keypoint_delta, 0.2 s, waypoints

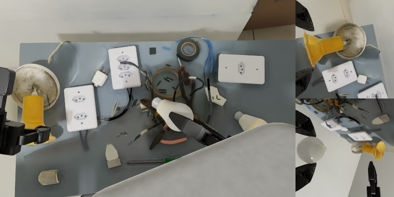R 62 708 154, -77 26 58, -40 -91 -13, 58. L -279 769 148, -1 94 33, 98 7 -19, 80. Camera 908, 0 96 26, 100 0 0

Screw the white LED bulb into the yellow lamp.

R500500500483462495516537505 L490503510504491528491502488
